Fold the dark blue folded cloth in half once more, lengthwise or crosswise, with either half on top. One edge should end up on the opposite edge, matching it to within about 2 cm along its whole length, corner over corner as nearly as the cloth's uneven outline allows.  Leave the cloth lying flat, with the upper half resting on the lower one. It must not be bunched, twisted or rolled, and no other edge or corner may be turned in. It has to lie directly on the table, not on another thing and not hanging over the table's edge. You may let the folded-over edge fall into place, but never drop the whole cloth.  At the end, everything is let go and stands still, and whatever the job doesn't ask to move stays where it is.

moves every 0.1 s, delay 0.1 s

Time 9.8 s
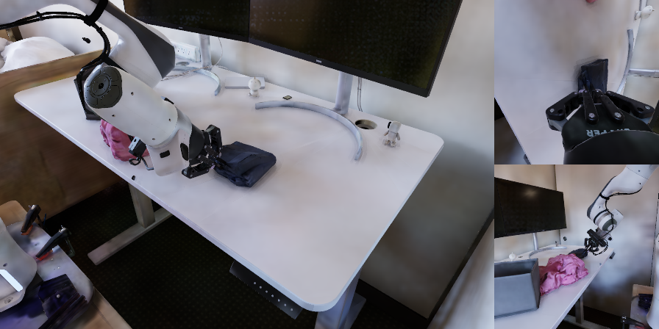C536 R485615411544575549550434556009e369499362

R497498499
R500498499
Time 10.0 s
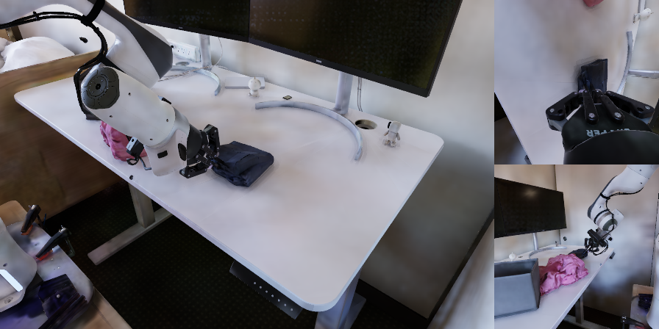C536 R483615411544575550550434556009e369499361

R502498499
R503499499
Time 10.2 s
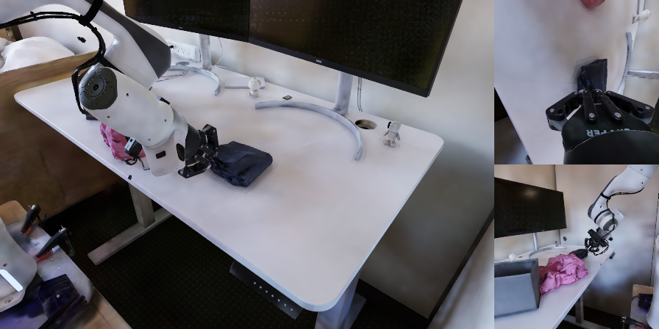C536 R483614411544574550550433555009e368499360

R503499499
R503499499
R503499499
R503499499
R503499499
R503499499
R503499499500500499529
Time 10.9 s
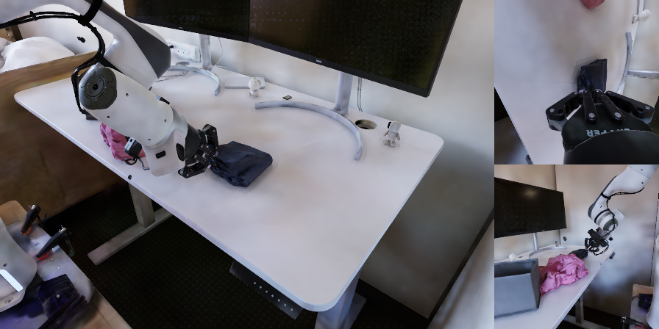C536 R483614411544574550550433555009e368499360

R503498500500500499529
R502498499500500499528
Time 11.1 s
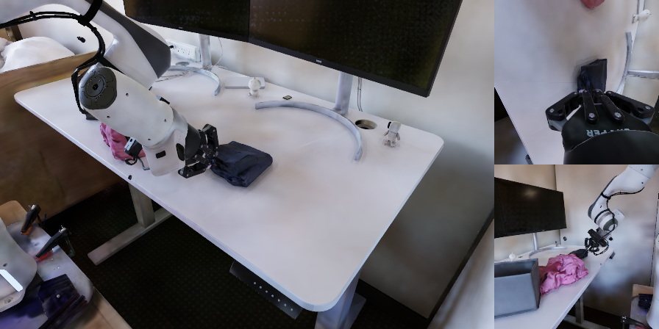C536 R483614411544574550550433556014e368499360

R501497499500500500519
R498489497500500500510
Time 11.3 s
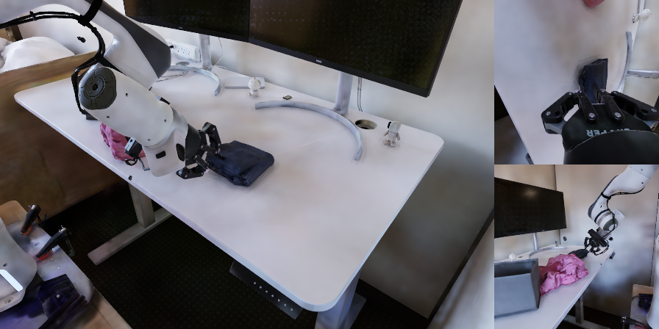C536 R483614410544574550549433556032e368499360

R494482494
R492465493498500502500
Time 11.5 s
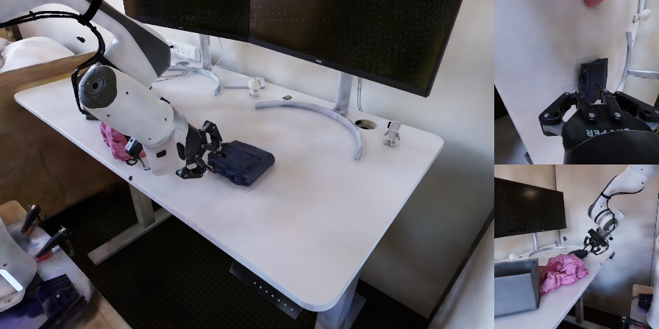C536 R484613410544575550549433557038e367499360

R488451493497501505500
R485443496495501507500
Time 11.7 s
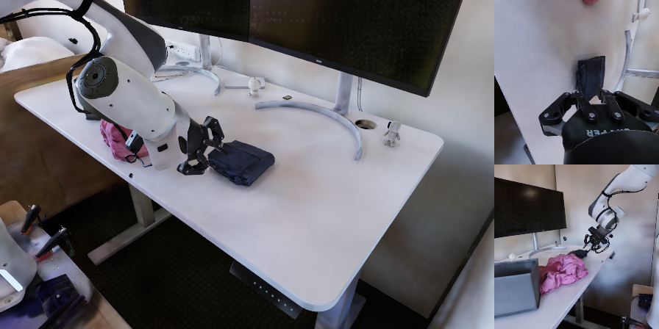C536 R485609408544576548549435558038e364499358

R482440499494501510500
R482460498496501509500
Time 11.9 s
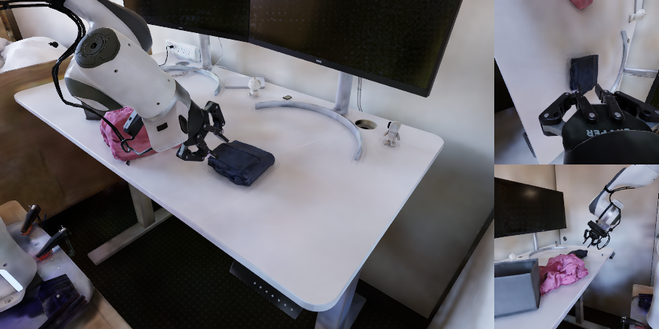C536 R485599408543578546549437560038e358499356

R486479497497502507500
R489498498499502506500
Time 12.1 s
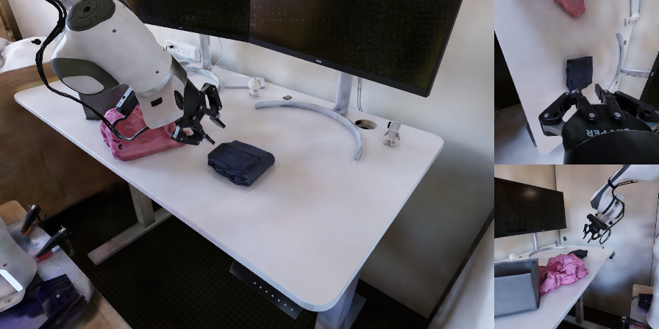C536 R483591408541579545551439561038e351500355

R491508499499501506500
R492510501498501506500
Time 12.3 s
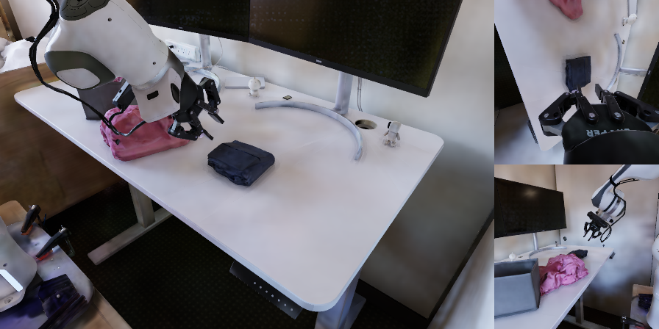C536 R483589408541580544551439561038e349500355

R492510501498501505500
R494508500499501504500
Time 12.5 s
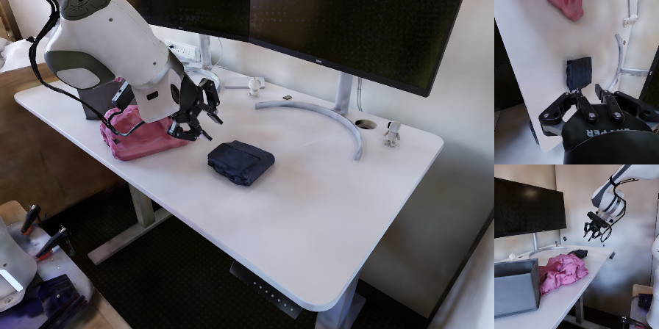C536 R482590408540580544552441561038e349500355

R497507500
R498505499
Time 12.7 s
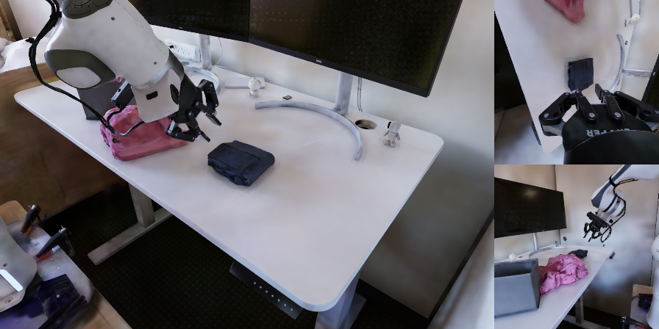C536 R481591408538581543554442561038e349500356

R500502499
hold
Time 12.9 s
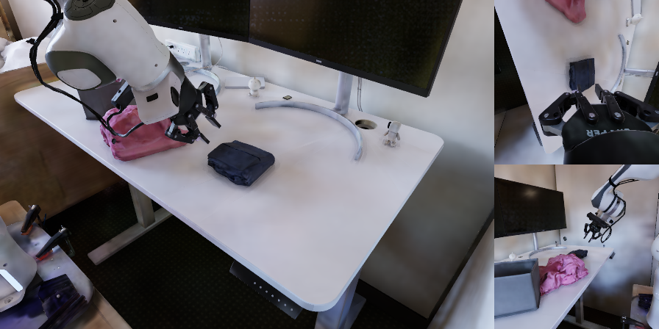C536 R481592408538582543555443561038e350500356

hold
hold
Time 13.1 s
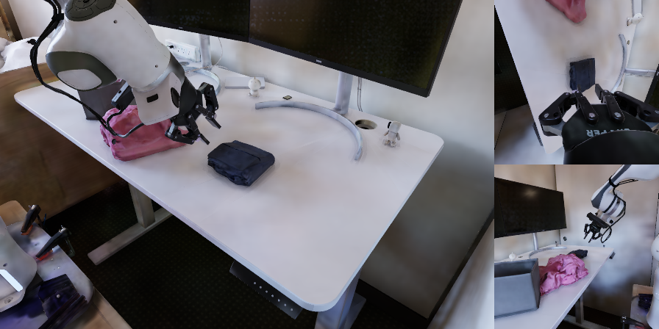C536 R481592408538582543555443561038e350500356

hold
hold
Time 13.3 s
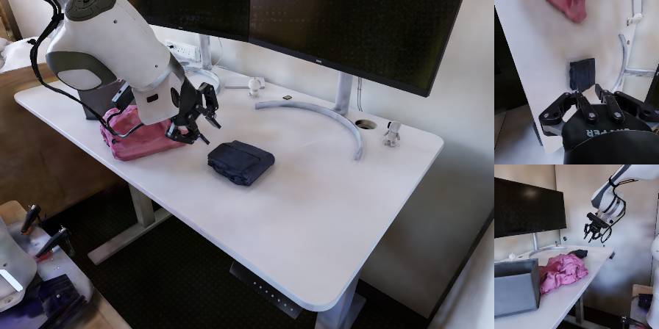C536 R481592408538582543555443561038e350500356

hold
hold
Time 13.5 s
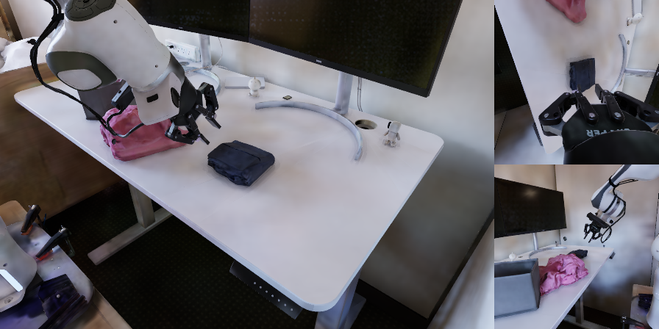C536 R481592408538582543555443561038e350500356

hold
hold
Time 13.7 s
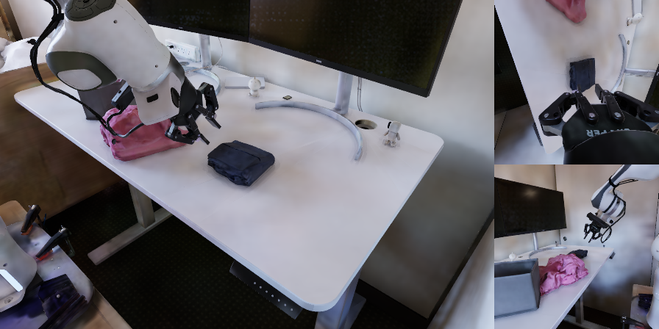C536 R481592408538582543555443561038e350500356

hold
hold
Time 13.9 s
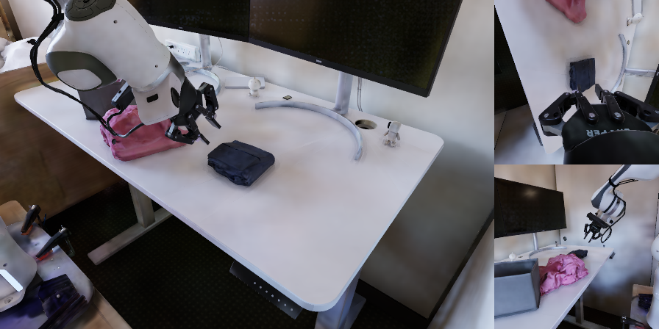C536 R481592408538582543555443561038e350500356

hold
hold
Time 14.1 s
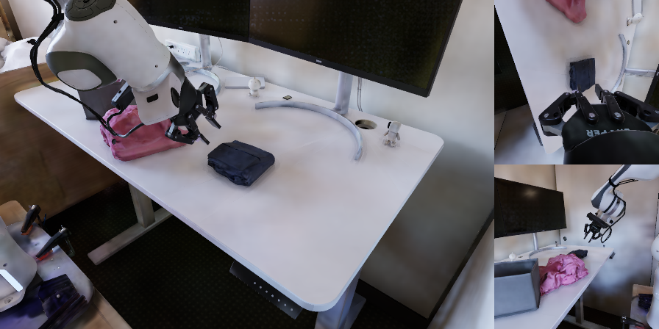C536 R481592408538582543555443561038e350500356

done
